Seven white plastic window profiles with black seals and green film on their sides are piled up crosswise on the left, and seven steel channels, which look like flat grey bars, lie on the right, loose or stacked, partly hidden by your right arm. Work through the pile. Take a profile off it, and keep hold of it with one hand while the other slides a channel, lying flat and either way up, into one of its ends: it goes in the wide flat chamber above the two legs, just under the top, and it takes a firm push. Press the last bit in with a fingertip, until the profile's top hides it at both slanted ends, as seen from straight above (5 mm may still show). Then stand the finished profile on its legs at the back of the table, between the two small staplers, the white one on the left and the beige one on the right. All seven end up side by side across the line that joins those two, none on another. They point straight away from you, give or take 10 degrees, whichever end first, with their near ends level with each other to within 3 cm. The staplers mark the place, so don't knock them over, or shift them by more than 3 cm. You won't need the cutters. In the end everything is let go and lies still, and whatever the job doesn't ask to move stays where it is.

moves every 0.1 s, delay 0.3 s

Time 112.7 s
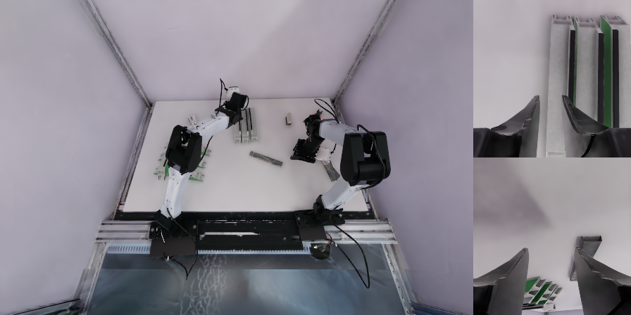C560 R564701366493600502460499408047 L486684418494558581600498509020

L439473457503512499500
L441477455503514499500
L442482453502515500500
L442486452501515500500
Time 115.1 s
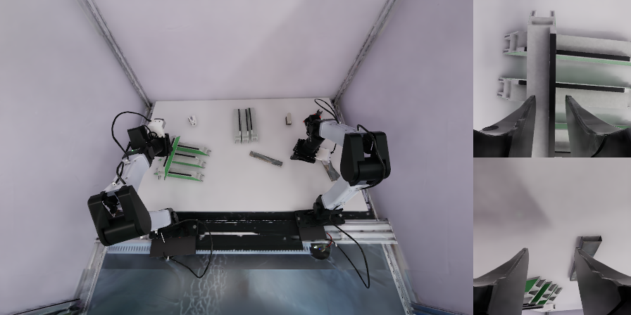C560 R564701366493600502460499408047 L413680367510565575599498489027

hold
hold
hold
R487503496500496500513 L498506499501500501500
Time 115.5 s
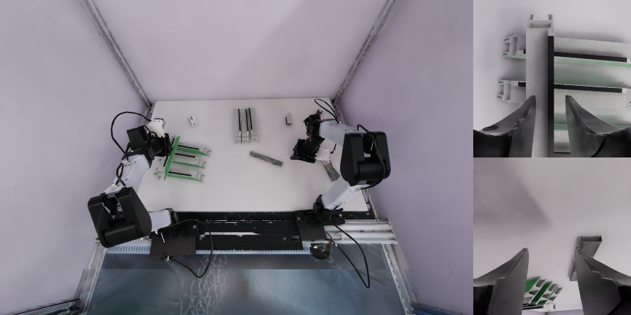C560 R564701366493600502460499408047 L413679367511563577599499488027

R475506493500491500513 L497512499502500501500
R463509489499486500509 L497517497
R455510488500483500500 L498518498
R462512490500486500500 L500515499500501500500
R471512492500489500500 L501514500
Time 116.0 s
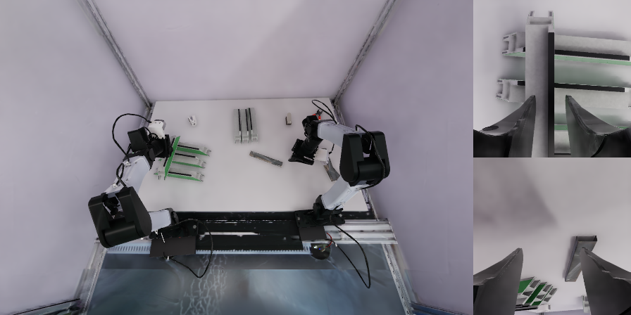C560 R560702365493600501464498407059 L413681366510564577599499488027

R484513497500494500500 L500510501
R492514500 L500509500
R496517501 L500507500
R497518501 L500507500
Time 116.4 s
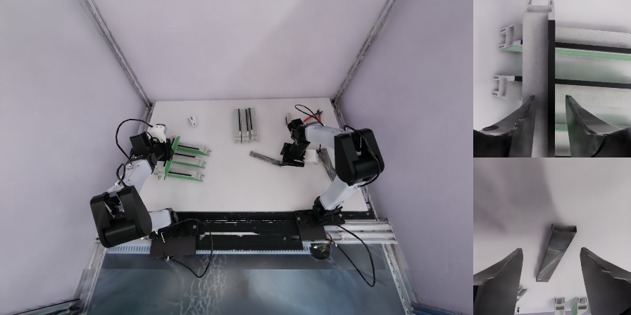C560 R549705361493600499480498402059 L413686365510563577599499488027

R497517502 L500507499
R497515502 L500507499
R497509503 L501507499497500499500
R497506502 L501507498497500499500
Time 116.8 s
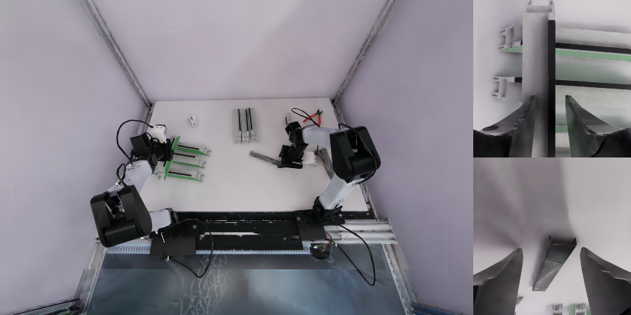C560 R549710361494600498480497402059 L412686365510562578599500488027

R498506499 L501506497496500499500
R499506498 L501506495496500499500
R499506497 L501506495496499499500
R499505496 L501506495496499499500
